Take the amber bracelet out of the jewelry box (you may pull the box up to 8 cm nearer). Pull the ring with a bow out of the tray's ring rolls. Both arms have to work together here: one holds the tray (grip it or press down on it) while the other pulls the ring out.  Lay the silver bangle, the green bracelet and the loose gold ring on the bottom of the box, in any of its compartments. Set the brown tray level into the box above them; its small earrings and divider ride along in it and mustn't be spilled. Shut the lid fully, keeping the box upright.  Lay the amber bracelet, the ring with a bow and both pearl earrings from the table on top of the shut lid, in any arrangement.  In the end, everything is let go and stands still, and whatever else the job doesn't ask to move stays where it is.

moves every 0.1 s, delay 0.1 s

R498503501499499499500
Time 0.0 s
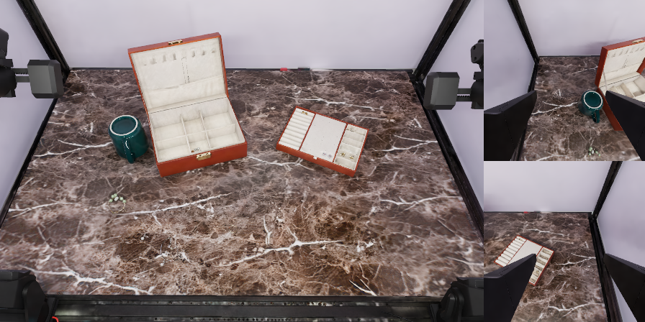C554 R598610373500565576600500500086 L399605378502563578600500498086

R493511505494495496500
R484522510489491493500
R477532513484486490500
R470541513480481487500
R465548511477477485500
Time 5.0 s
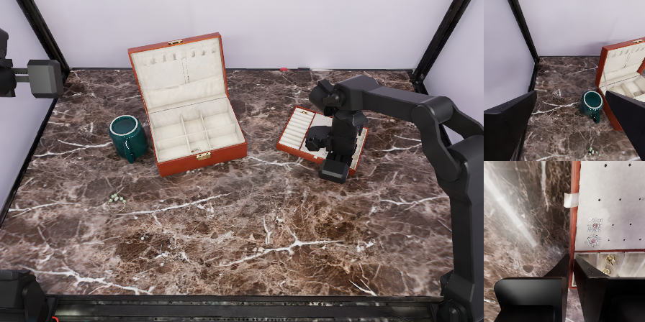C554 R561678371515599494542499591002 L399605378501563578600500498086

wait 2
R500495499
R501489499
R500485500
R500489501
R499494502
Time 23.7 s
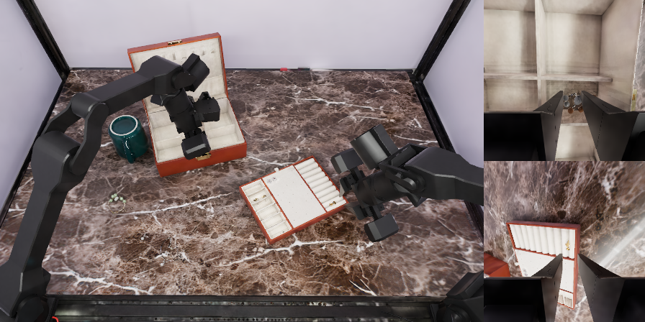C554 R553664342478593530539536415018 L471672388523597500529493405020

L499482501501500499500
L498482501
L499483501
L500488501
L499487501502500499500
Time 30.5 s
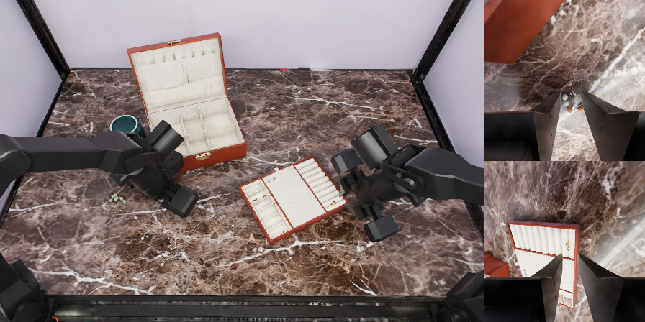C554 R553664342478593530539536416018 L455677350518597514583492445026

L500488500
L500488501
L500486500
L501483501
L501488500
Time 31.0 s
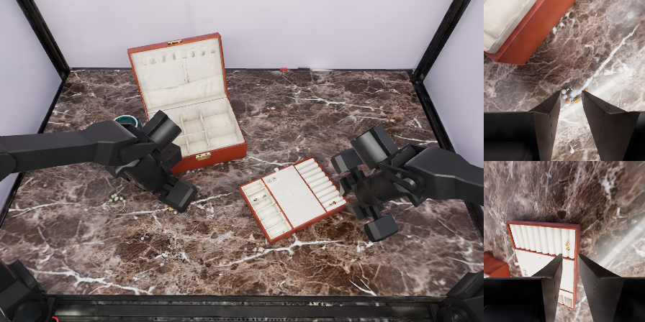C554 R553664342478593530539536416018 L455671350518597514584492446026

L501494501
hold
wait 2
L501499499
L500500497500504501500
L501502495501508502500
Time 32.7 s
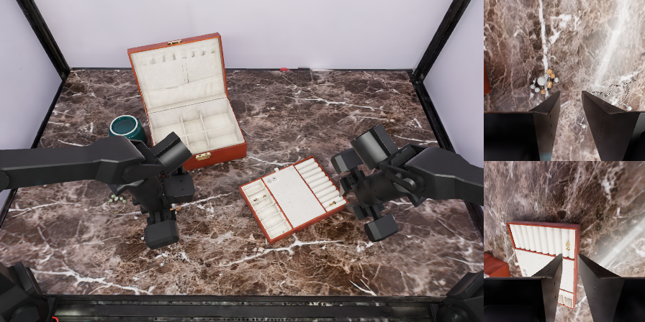C554 R553664342478593530539536415018 L456672334511599505515504401026

L498505479501532505500
L498505480501532505500
L497505481501531505500
L497504482500530505500
L497504483500528504500
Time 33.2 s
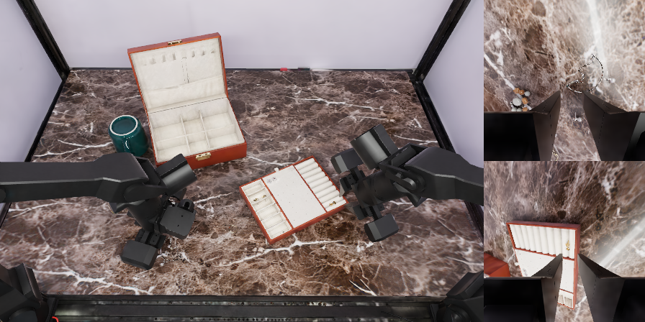C554 R553664342478593530539536416018 L455674325506600502465504406026

L497503485500525504500
L496503487500522503500
L497502489500519503500
L497502492500516502500
L498501494500512501500
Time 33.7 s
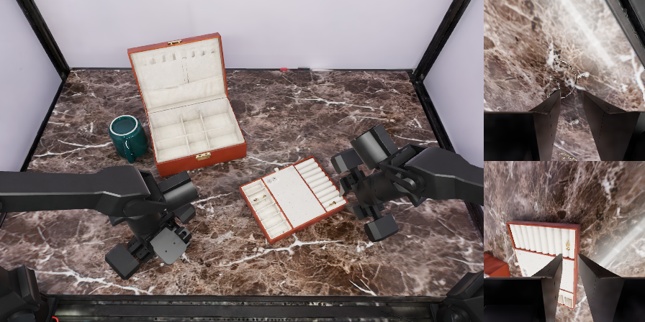C554 R553664342478593530539536416018 L453675318500600500430500429026

L498501497499506501500
hold
hold
hold
hold
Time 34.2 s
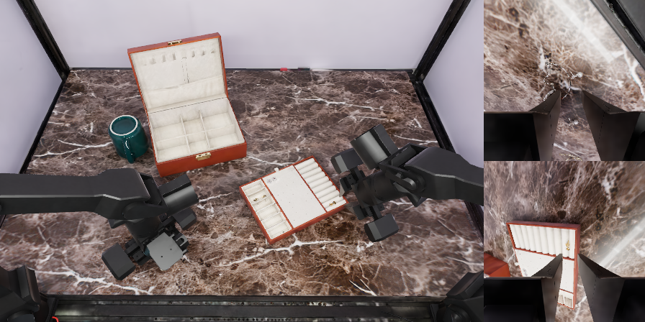C554 R553664342478593530539536416018 L453676317499600499426499433026

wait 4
L501501499500505500495
L501502498501509500495
L502503498501510500494
L502502499501510500500
L501504499500507500500
L501506500500504500500
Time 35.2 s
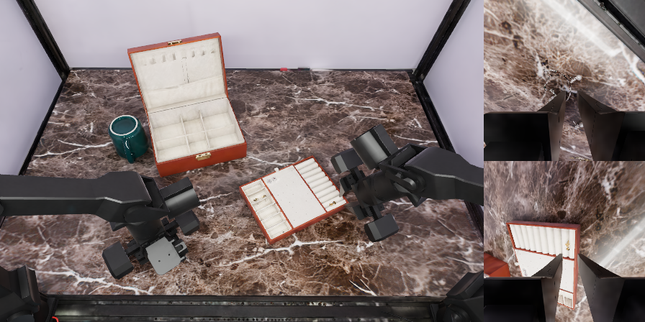C554 R553664342478593530539536415018 L453677317500600500417500444015

L500507500
L500508500
L500505500
L500502500
L499501499500500500495
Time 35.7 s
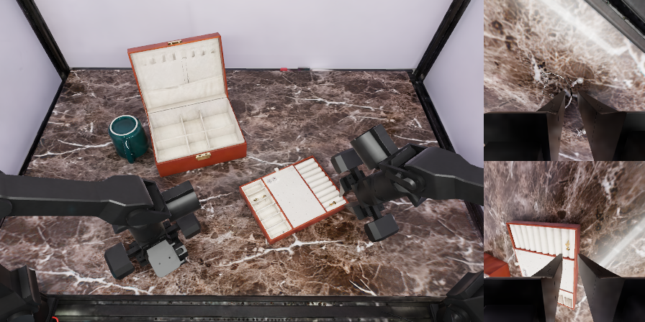C554 R553664342478593530539536415018 L453679317500600500416500445015

L499501500500500500495
L499501499500500501494
L501500501500500500495
L501500500500500500495
hold
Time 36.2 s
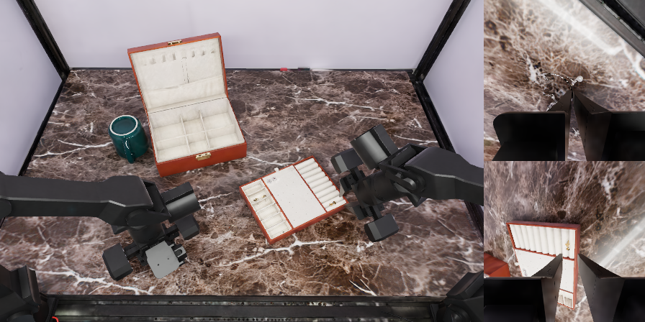C554 R553664342478593530539536415018 L453679316499600499416498445001

L502500501
L502500502
L502494501
L501488501
L500485501
L500486500
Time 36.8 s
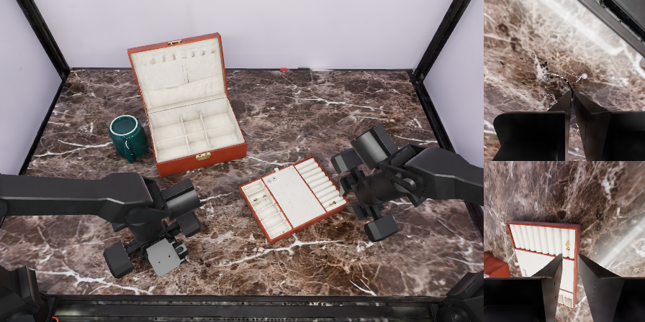C554 R553664342478593530539536415018 L453677317500600500416499445001

L500487500
L500485500
L500484500
L501486500
L500493500
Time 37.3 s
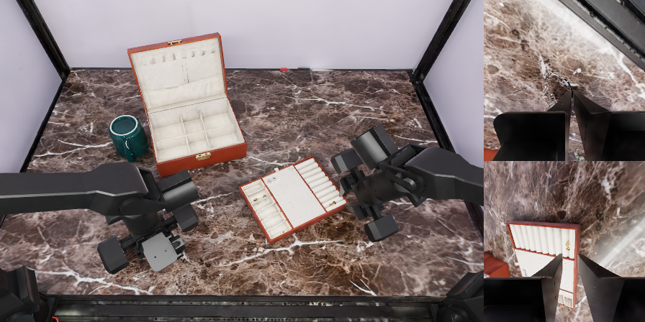C554 R553664342478593530539536416018 L453669317499600499416499445001

L500498501
hold
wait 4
L502498503500499500500
L505495510500495500500
L509491520500490500500
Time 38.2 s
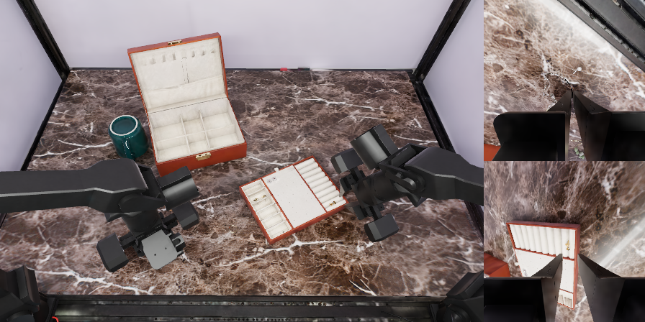C554 R553664342478593530539536416018 L454668318500600499417499444001

L511489531500485500500
L512486541500480499500
L511485549500477499500
L508485554500475500500
L503486558500474500500
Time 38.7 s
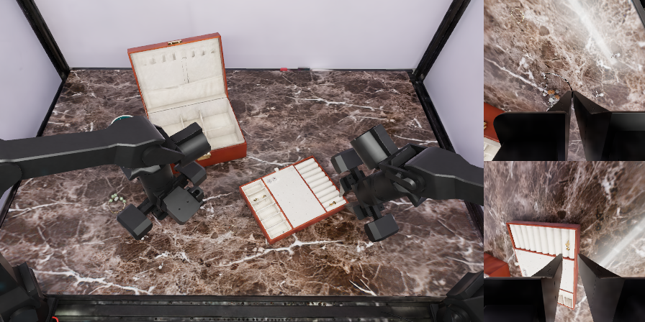C554 R553664342478593530539536416018 L460661339500600500441500419001

L497488561500473500500
L492491560500473500500
L487493557500474500500
L484495552500476499500
L482496546500478499500
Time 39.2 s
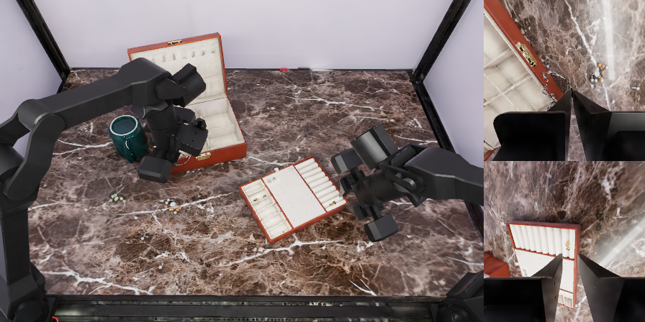C554 R553664342478593530539536416018 L457657368500600500483500401001

L483498536500482500500
L485499526500487500500
L491500515500493500500
L496500506500497500500
hold
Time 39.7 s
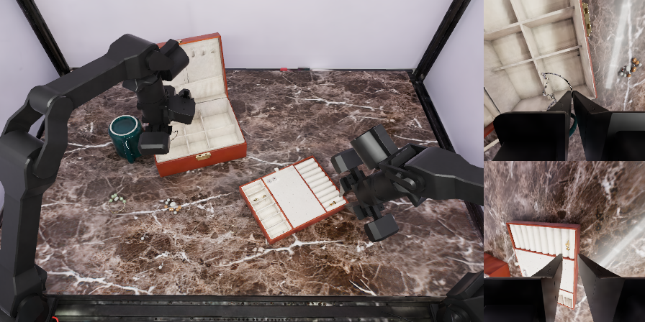C554 R553664342478593530539536416018 L451657379500600500503500400001

hold
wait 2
L500506501
L501512501
L500516500
L499515500
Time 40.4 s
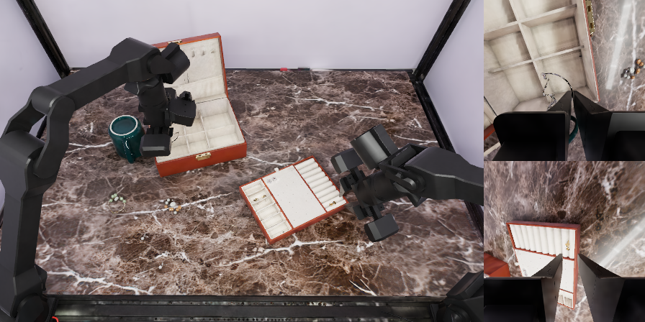C554 R553664342478593530539536416018 L451661380501600500503500400001

L500511500
L500510500
L500513500
L500516500
L500516500
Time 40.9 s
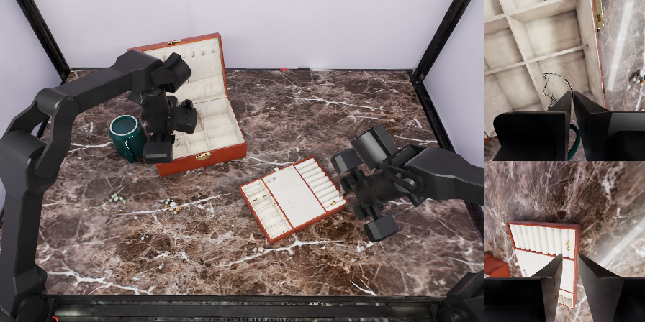C554 R553664342478593530539536416018 L452667380501600500503500400001

L500514500
L500514500
L500515500
L500510500
L500507500
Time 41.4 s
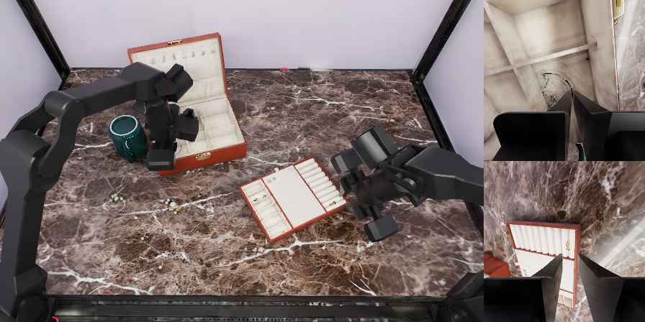C554 R553664342478593530539536416018 L452674380501600500503500400001

L500509500
L500507500
L500503500
L499500500499500500511
L500500500499500500511
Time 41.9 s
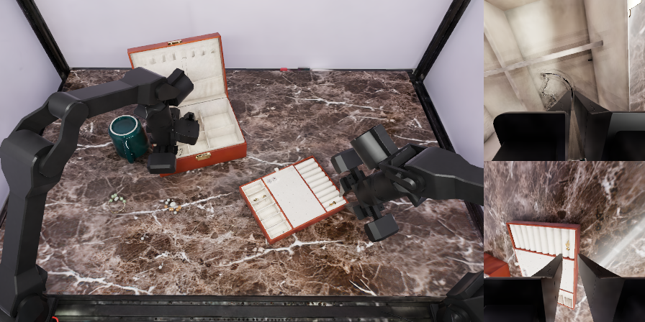C554 R553664342478593530539536416018 L452676380500600500503500400005

L500500500500500500507
hold
hold
hold
hold
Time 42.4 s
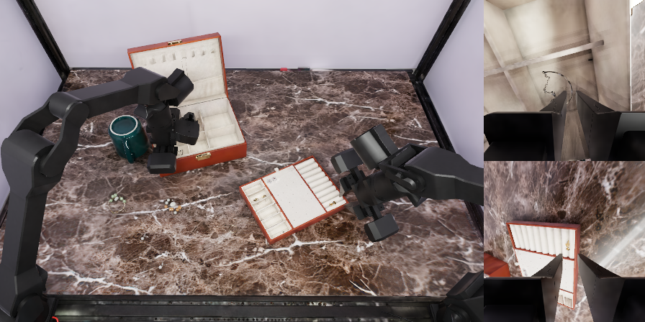C554 R553664342478593530539536416018 L451676380500600500503500400011

L500494500
L500488499
L500484500
L500485500
L500486500
L499486499
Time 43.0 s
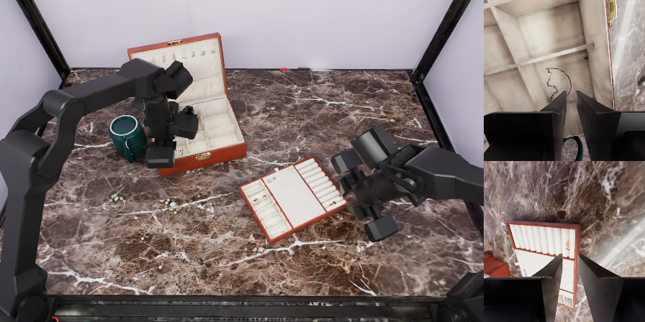C554 R553664342478593530539536416018 L451669380500600500503500400011

L500484499
L500485499
L500485500
L499488500
L500487500
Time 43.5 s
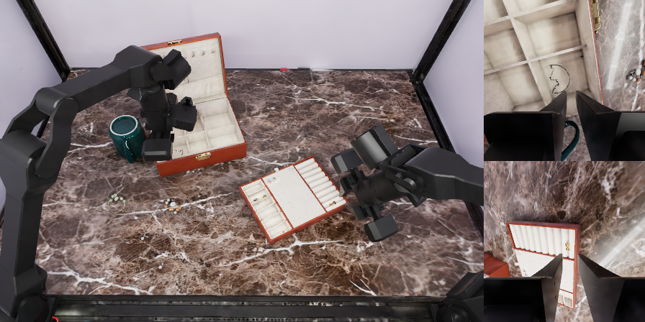C554 R554664342478593530539536415018 L451662380500600500503500400011

L500486500
L500485500
L499486499
L500493499
hold
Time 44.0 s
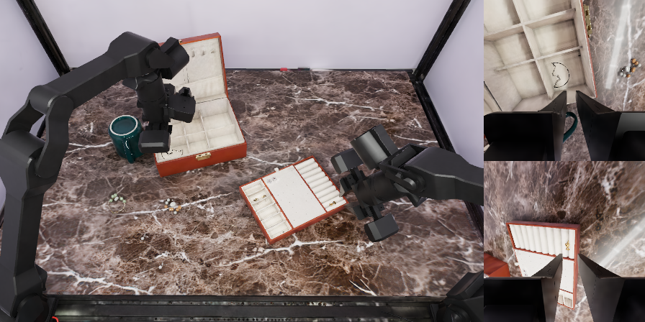C554 R554664342478593530539536415018 L451656380500600500503500400011

hold
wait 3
L498500500
L495501498500503500500
L492503494500508501500
L488505490500512501500
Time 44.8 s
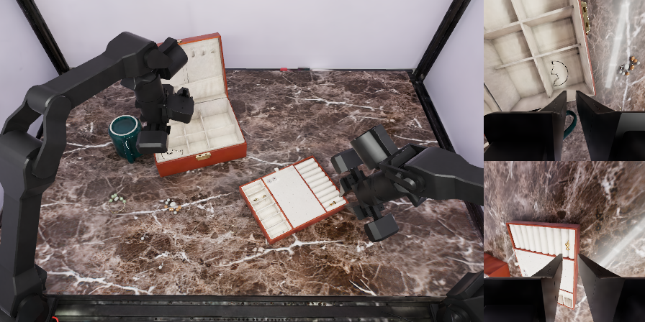C554 R554664342478593530539536415018 L450656378500600499499499400011

L483507487500514500500
L480510483500516500500
L478511480500518501500
L477512476500519501500
L477514474500519501500
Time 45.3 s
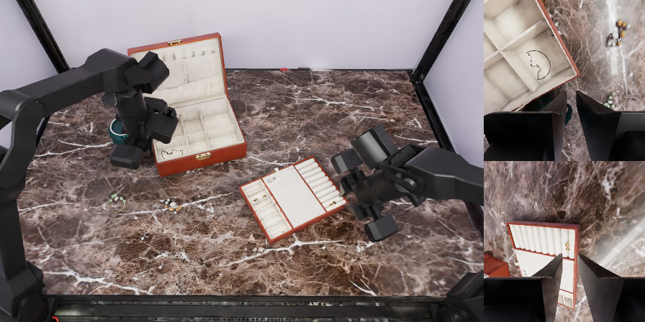C554 R553664342478593530539536415018 L440661369500600499470499405011

L477515473501519500500
L477516472500519501500
L478516473500518501500
L481515475500515500500
L485513478500512500500
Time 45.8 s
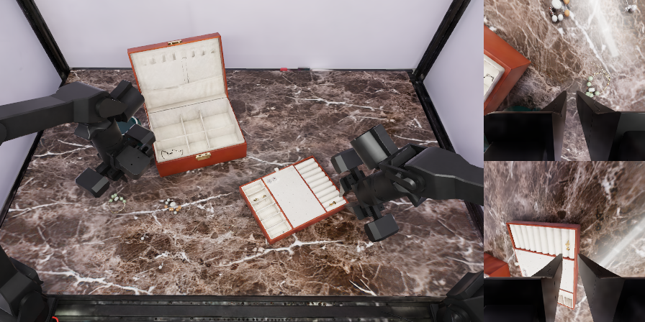C554 R553664342478593530539536416018 L428668356500600499442499418011

L489509483500510500500
L494505490501506500500
L498503496
hold
hold
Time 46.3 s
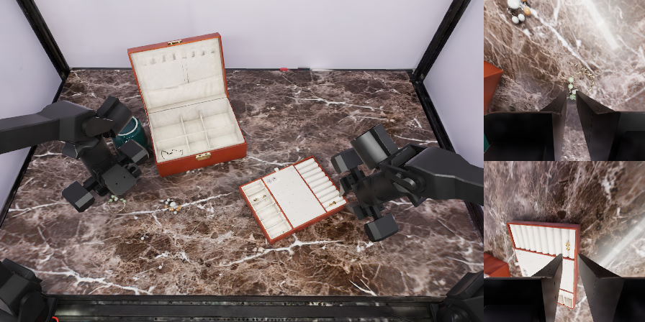C554 R553664342478593530539536416018 L425671351500600500435500424011

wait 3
L501503499500500500510
L502506498500500500510
L502508498500500500505
L502508498
L502509498
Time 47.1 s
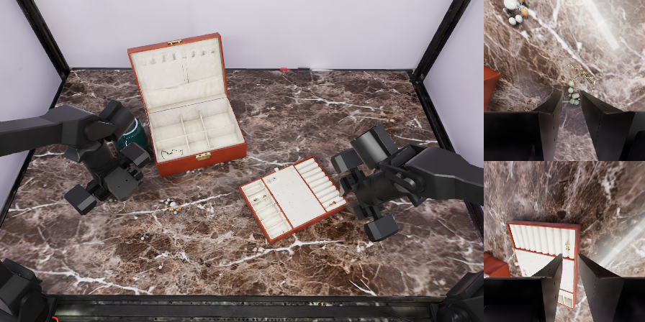C554 R553664342478593530539536415018 L426673351500600500436500424021

L502509497
L502509498
L501509498
L501509499
L500510499
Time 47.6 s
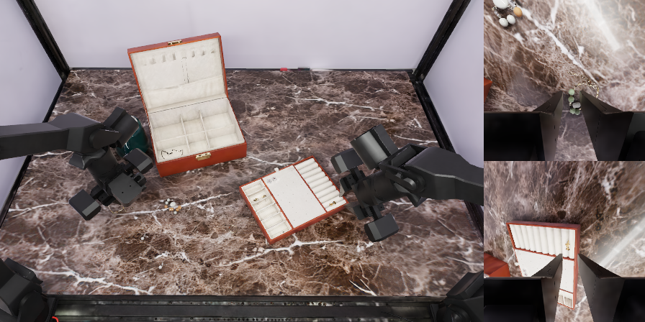C554 R553664342478593530539536415018 L426678350500600500436500424021

L501506500
L500503500
L500500500500499500495
L500500500499499500495
L500501500499500500492
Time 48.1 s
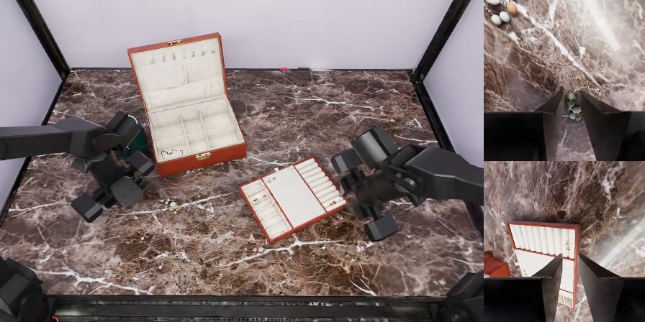C554 R553664342478593530539536415018 L427679350500600500436500423013

L500501500500500500495
L500500500500500500494
L500500500500500500495
L500500500500500500495
L500501499500500500495
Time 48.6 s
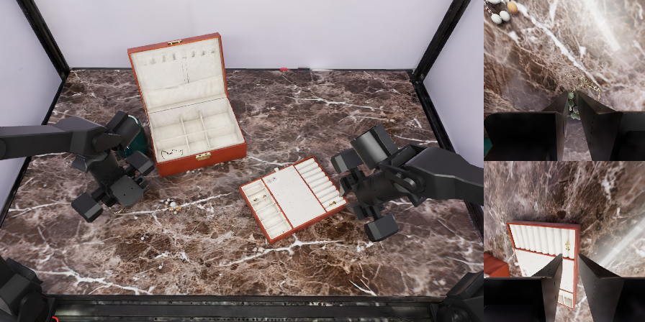C554 R553664342478593530539536415018 L426679350500600500436500423008

L500500500500500500495
L500500500500500500495
L500494500500500500506
L500488500
L499485500
L500486500
L500486500
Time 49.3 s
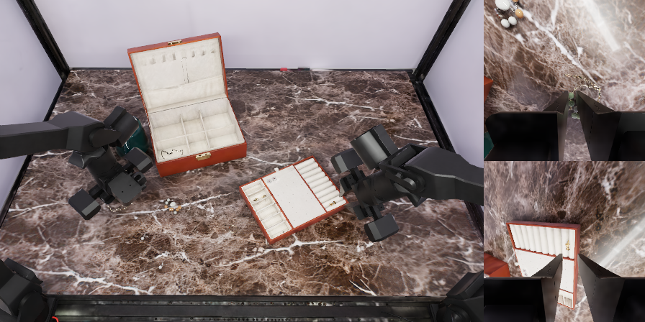C554 R553664342478593530539536415018 L426675350500600500436500423007

L500485500
L500484500
L500486499
L499492500
L500497500
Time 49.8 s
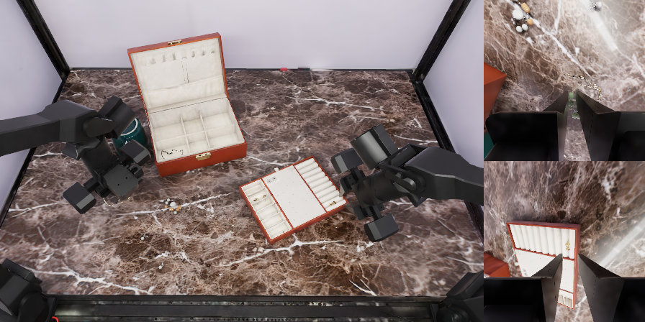C554 R553664342478593530539536416018 L426669350500600500436500423007

hold
hold
L501498503
L507496510502497499500
L515491520504494498500
L523487528505491497500
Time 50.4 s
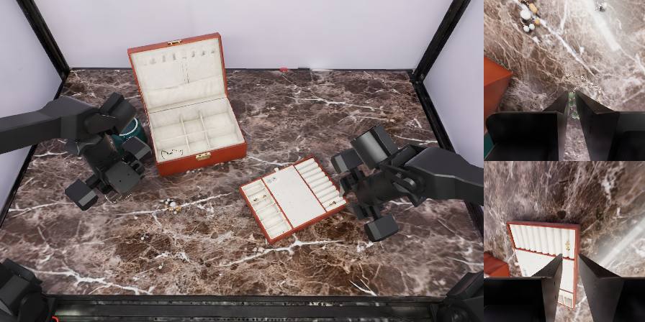C554 R553664342478593530539536416018 L429667354501600502439503421007

L529483535507489495500
L535481540508487494500
L540479543508485492500
L545477543508484490500
L548476542508483489500
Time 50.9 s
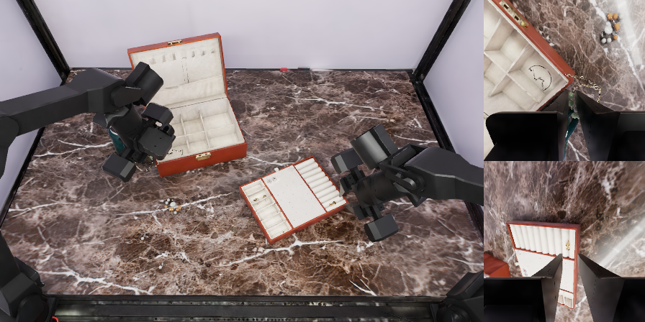C554 R553664342478593530539537416018 L446659371509598515457517411007

L550476539507484488500
L550477535507484487500
L548478530506485487500
L547479526505486487500
L542480521504487487500
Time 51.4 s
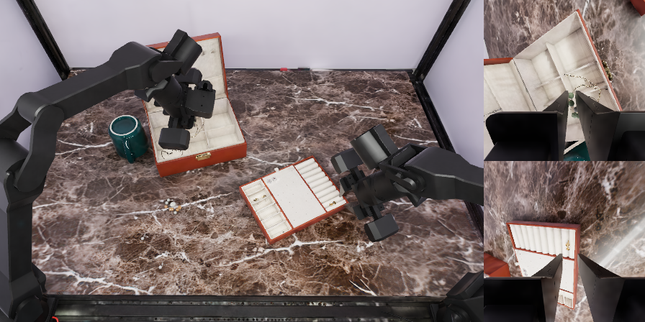C554 R553664342478593530539537416018 L474648390524592532491534407007

L536484516502489488500
L530488512501491490500
L522490508501494492500
L512494504501496495500
L505498502
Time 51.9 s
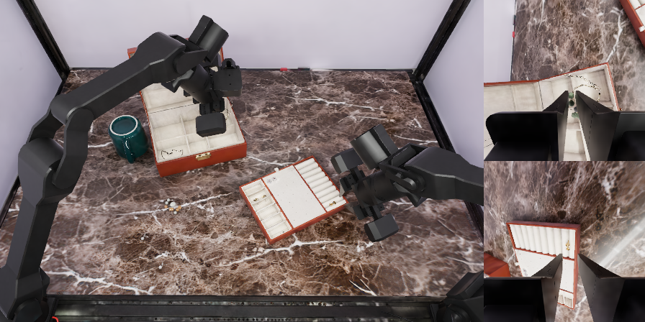C554 R553664342478593530539537416018 L487643395533587538510537408007

hold
hold
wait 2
L499506500499500501500
L500511500498501502500
L499515500498500502500
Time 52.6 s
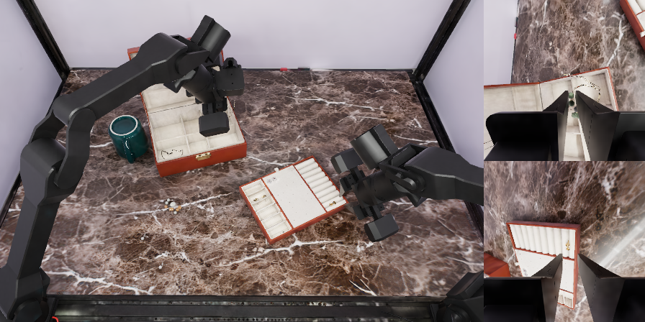C554 R553664342478593530539537416018 L488645395532587537510536407007

L500516500498500502500
L500514500
L501512500498500501500
L501513500498500501500
L500514500498500502500
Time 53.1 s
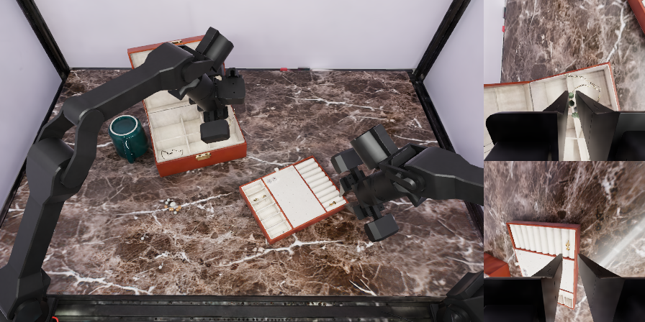C554 R553664342478593530539537416018 L488652395529589534509533406007

L500516500498500502500
L501515500498500502500
L500516500497500502500
L500512500
L501511500499500501500
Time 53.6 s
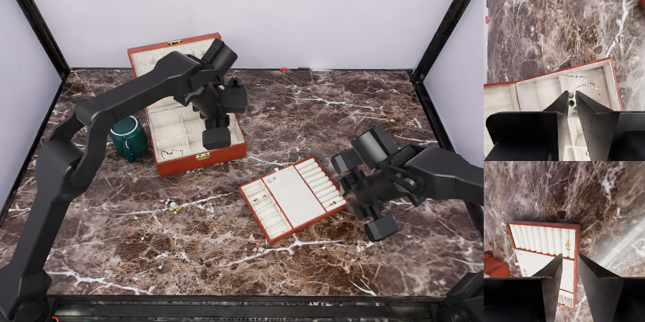C554 R553664342478593530539537416018 L487659395527591531508530405007

L500513500498500502500
L500514501
L500515501498500501500
L501515500498500502500
L500511500
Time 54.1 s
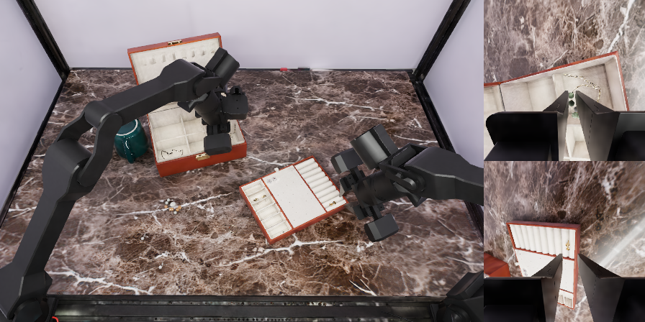C554 R553664342478593530539537416018 L487666395524593528507527404007

L500511500499500501500
L500513500498500501500
L500511500
L500509500
L501509500
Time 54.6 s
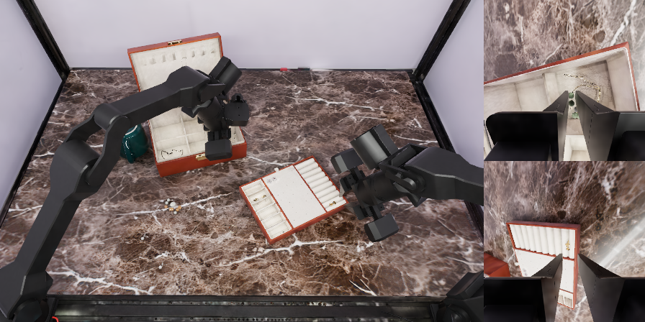C554 R553664342478593530539536416018 L487672395522594526506525403007

L500507500
L500502501
L500500501500500500514
L500500500500500500510
L500500499500500500505
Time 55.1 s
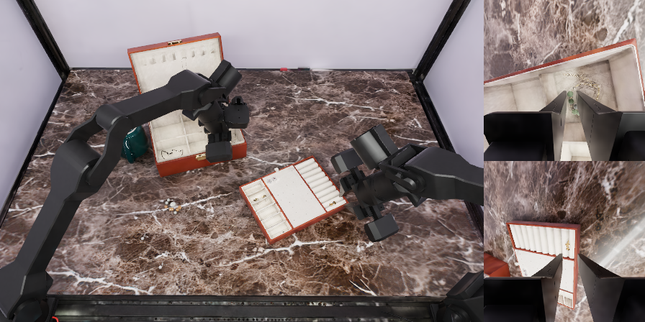C554 R553664342478593530539536416018 L487673395522594526506525403021

hold
hold
hold
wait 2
L500495500
L500488500501500499500
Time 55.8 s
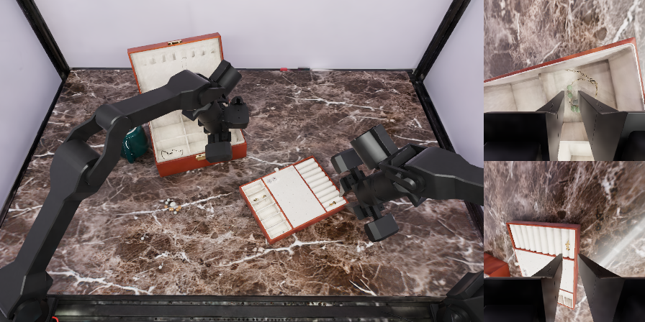C554 R553664342478593530539536416018 L487673395522594526506525403016

L500484500
L500487500501500499500
L500488500501500499500
L500487500502500499500
L500485500
